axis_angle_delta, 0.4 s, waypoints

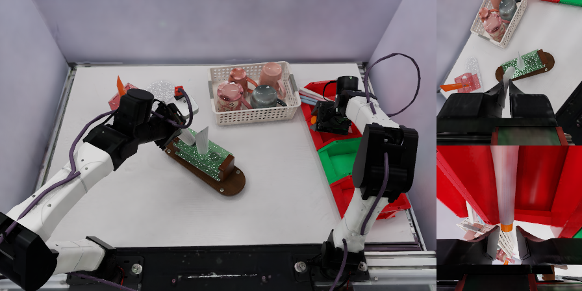R 447 -324 67, 40 -2 -92, -91 13 -40, 38. L 315 103 220, 57 -60 -56, -80 -56 -22, 9. Camera -173 2 946, 52 -1 -86, -1 -100 0

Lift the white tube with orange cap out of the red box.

right position: 0.2 0.0 -0.1; rotation: -0.46 -0.74 0.50 0.4; gripper: 3.7
left position: 2.5 -1.6 -2.8; rotation: 0.63 0.77 -0.01 14.4; gripper: 0.0
